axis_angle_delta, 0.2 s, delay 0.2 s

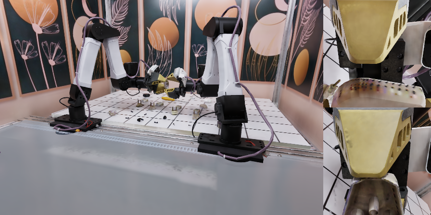R 262 -11 147, -1 100 0, 70 0 72, 65. L 257 3 150, 0 -100 0, -71 0 70, 54. Camera -599 -283 295, 91 32 -28, 33 -94 0

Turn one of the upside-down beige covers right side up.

right position: 0.0 0.0 -0.2; rotation: -0.71 0.69 -0.18 0.5; gripper: 6.5
left position: 0.0 0.0 0.0; rotation: 0.05 1.00 0.03 0.6; gripper: 1.3
